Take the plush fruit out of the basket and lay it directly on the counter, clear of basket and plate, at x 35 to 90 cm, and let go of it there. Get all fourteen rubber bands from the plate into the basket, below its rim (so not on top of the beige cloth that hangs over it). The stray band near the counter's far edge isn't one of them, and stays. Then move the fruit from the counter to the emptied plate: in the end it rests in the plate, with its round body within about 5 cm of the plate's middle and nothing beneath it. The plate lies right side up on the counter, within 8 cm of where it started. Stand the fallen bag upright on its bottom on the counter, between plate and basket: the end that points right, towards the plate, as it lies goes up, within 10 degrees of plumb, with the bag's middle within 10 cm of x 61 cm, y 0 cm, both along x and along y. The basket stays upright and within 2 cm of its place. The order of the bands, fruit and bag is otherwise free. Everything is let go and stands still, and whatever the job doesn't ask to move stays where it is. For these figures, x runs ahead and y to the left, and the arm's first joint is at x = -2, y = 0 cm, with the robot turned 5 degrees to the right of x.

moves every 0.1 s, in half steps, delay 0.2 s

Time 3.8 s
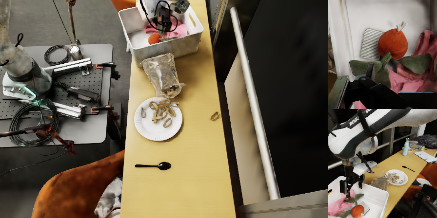C563 R492696468477595522474472592088e404585417

R481606518501492493500
R485598514501492493500
R488586511502494491500
R492574506504496493500
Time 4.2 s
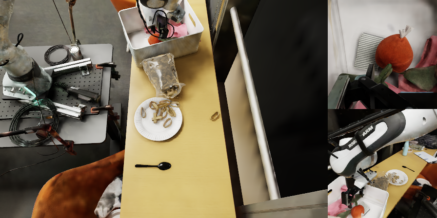C563 R488711472476595521472473592088e407589419

R495562503504496493500
R496550502503496494500
R499534501501496493500
R499528501502496491500
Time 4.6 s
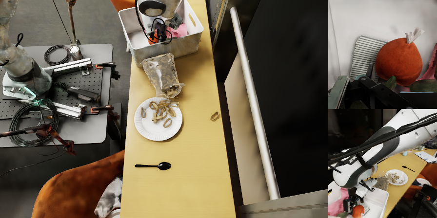C563 R486721473475595521472473592088e410593421

R500526503502496491500
R500526503502496491500
R499528501503496494500
R499530501503496494500
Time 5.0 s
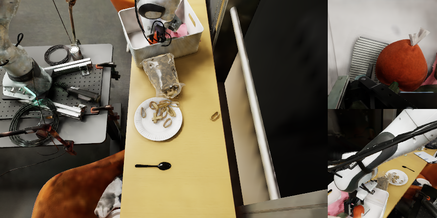C563 R486725474476595521472473592088e411595421

R499530501503496494500
R501526501502496491500
R503518503502496491500
R504512501502496491500
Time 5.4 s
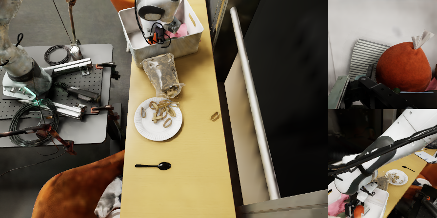C563 R485727474475595520472473592088e411596422

R503510500502496491500
R503508500504496493500
R501508499503496494500
R500508497501498496500
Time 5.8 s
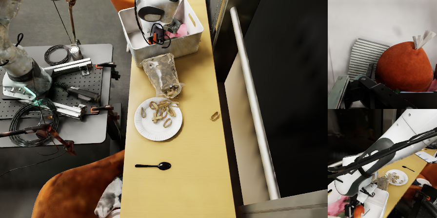C563 R485728474476595521471473592088e412597422

R500504497
hold
hold
hold
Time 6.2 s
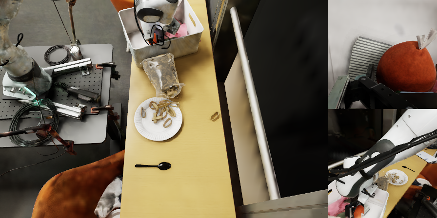C563 R486730474478595521470473591088e412597422

hold
hold
hold
hold
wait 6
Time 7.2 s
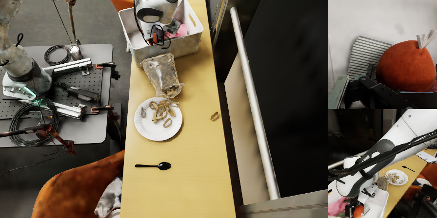C563 R486729474478595521470473591088e411596422

R496500499
R496500499500500500460
R499500499500500500460
R499500499500500500460
R500500500500500500460
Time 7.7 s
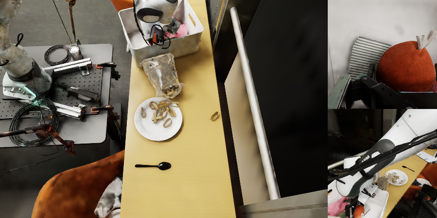C563 R485729474478595521470473591081e411596422

R499504499500500500460
R500504500500500500460
R500504500500500500460
R500504500
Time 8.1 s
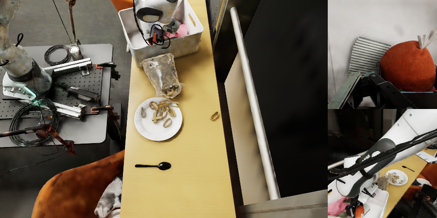C563 R485729474478595521470473591069e411596422

R500504500
R500504500
R500504500
R501498499500484500490
R503492494500470500490
R502486491500458500490
R505482488499452501490
R509476490497448503490
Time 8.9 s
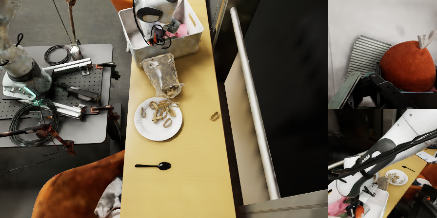C563 R485729474478595521463472589069e411596422

R514474491497448503490
R518474492499448501490
R519476493499448501490
R521478489499446501490
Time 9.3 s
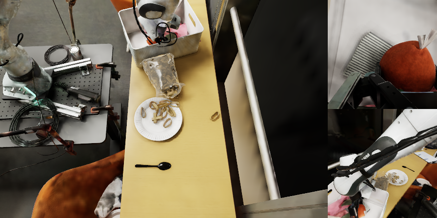C563 R484726472473595514443473578069e411596422

R522480487499446501490
R526480480499448501490
R530480476497448503490
R534480468497448503490
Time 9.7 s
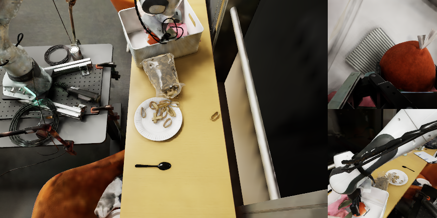C563 R485723471471596507425473561069e411596422

R535480467497448503490
R536480465499448501490
R538478464499448501490
R536478463500448503490
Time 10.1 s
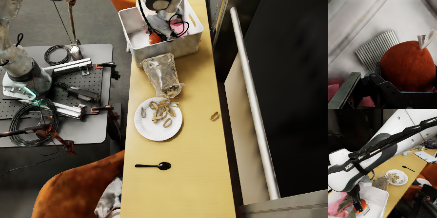C563 R487720467471596499412474540069e412597422

R538476461500450503490
R535456464500454503490
R532436467497460503490
R527398476497472503490
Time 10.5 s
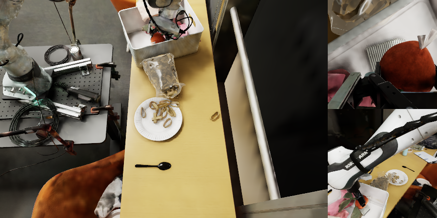C563 R490718462472596491405474516069e412597422

R520362483499484501490
R513336485499492501490
R510324482
R507326468
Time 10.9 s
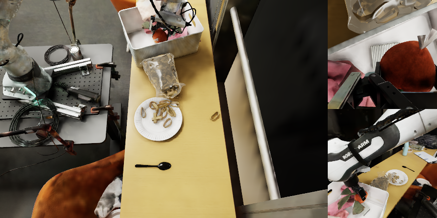C563 R492707461473595488404473504069e411595421

R505334456
R503384460
R503430470
R502468483
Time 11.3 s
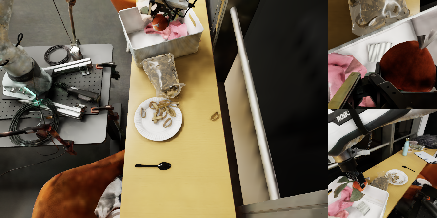C563 R493683458474596487404474503069e406587419

R501488493
R501492493
R503492494
R505492494
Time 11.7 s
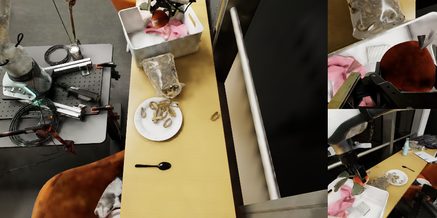C563 R493677456474596487404474503069e404584418

R508494494
R508496497
R508498500
R506500503
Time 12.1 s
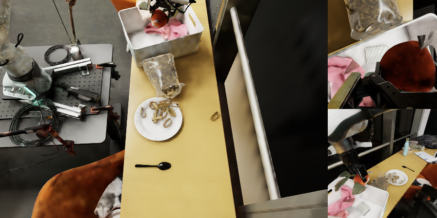C563 R492676455472595487404472503069e404585417

R504502501
hold
hold
hold
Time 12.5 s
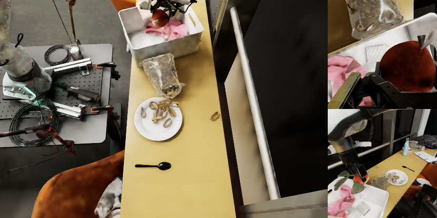C563 R493677455472595487404472502069e405585417

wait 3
R502502491499504499490e498498496
R515510468500518497490e505500486
R536526430501540496490e514504467
R559544381503564494490e522512442
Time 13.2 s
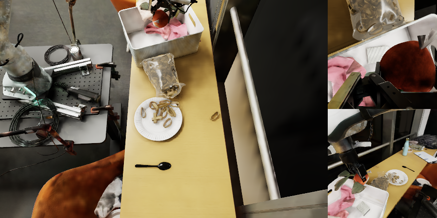C563 R494677454472595487404473503069e406586415

R577564333505588491490e530518419
R588580291507610490490e533524398
R584590256508630488490e530526379
R574596225507644490490e521528366
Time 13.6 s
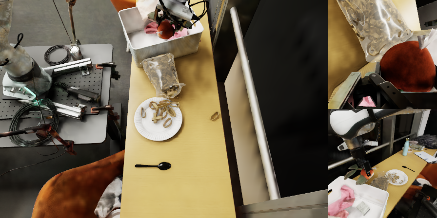C563 R501681436472596493408475531069e408587408

R547570306507608493490e509518403
R531570292507614493490e500518398
R518572270504628493490e490518392
R501582214503652494490e479522371
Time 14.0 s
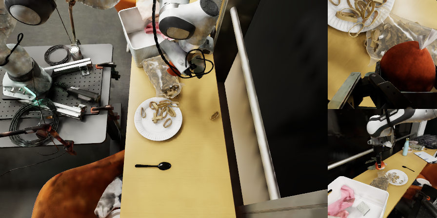C563 R512695392477596513446476581069e412593387

R492564278504616496490e479516401
R470568258505620497490e470518393
R451566255507628498490e460518395
R429570232506640500490e449520390
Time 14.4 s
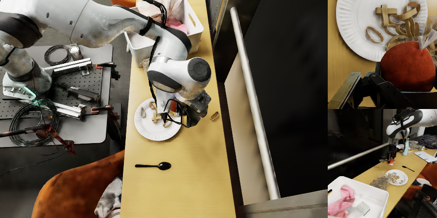C563 R511704356489597523498476597069e410596372

R439554301504604498490e457512419
R426552307506602500490e452512422
R422548326506600500490e452510433
R419546333504600498490e451508438
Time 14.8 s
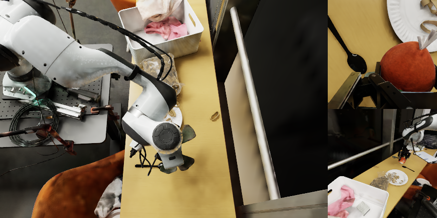C563 R499714315504596528556475579069e403601355

R418542352504586498490e453506445
R435532396504564498490e464502462
R464518447501540499490e481496483
R492508485500524497490
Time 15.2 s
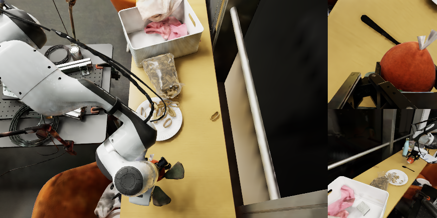C563 R487720290515595526583473549069e397603346

R506504503499516499490
R507502507499512499490
R502502504499512499490
R500502500497510497490
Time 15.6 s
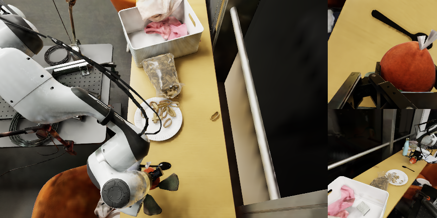C563 R485721288516595526586473544069e396604344

R496502499499508499490
R493500502
R493496502
R492494500
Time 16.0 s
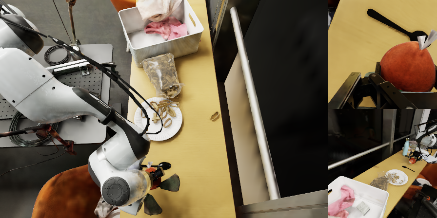C563 R486722288518595525587472541069e396604344

R494492500
R496494502
hold
hold
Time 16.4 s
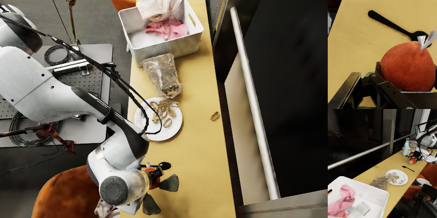C563 R486721288519595524587473540069e396603345

hold
hold
hold
hold
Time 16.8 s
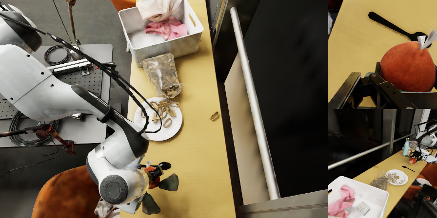C563 R485721289518595524587473540069e396602345

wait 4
R503518497
R503532497
R504542496
R505546494
R507542493
R509536492498500496490
R511526491
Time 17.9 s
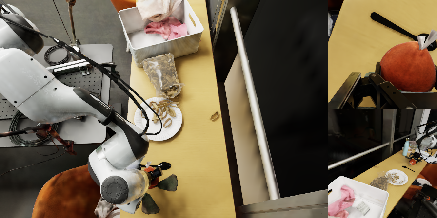C563 R484725289518595525588474540069e396604345

R511522491
R511522494
R511524494
R511522494
